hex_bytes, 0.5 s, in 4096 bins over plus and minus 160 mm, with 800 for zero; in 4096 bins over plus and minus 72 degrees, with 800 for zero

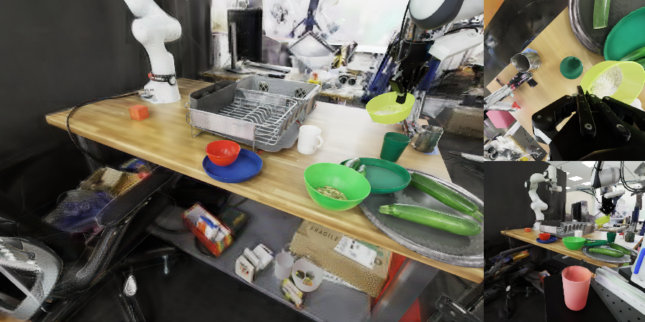R 479 201 683, 18 97 14, -89 22 -41, 4. Camera 412, 2 53 84, 100 -3 0

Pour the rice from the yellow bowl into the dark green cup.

7FC7F78077FB7F8801FFB
